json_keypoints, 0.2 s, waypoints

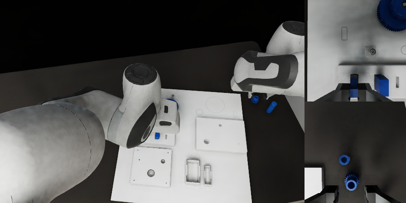R 554 -420 39, -2 0 -100, -26 -97 0, 32. L 492 -33 40, 0 0 -100, -27 -96 0, 8. Camera 143 7 765, 53 -9 -85, -18 -98 0
{"right": {"points": [556.6, -420.3, 158.9, 560.7, -394.9, 38.8, 547.2, -444.8, 38.9]}, "left": {"points": [491.7, -32.4, 160.2, 487.7, -46.5, 40.2, 495.3, -19.1, 40.1]}}

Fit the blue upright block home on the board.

{"right": {"points": [556.7, -419.8, 152.1, 564.1, -394.2, 32.1, 549.7, -445.2, 32.1]}, "left": {"points": [493.5, -33.4, 157.3, 490.9, -43.4, 37.3, 496.2, -24.2, 37.2]}}
